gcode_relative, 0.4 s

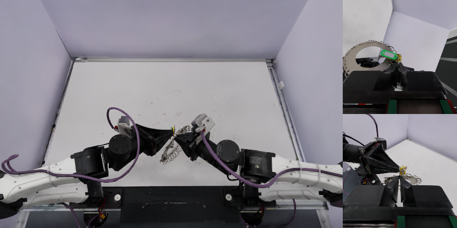R 133 -18 294, 64 75 -14, 75 -66 -7, 2. L 147 17 304, 70 -67 -23, 32 1 95, 3. Camera -172 9 946, 52 0 -86, -1 -100 0

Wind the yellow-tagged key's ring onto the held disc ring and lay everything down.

T1 G91 G1 X-0.4 Y0.1 Z-0.2 A0.0 B0.0 C0.0 S0.0
T2 G91 G1 X0.0 Y0.0 Z0.5 A0.0 B0.0 C0.0 S0.0
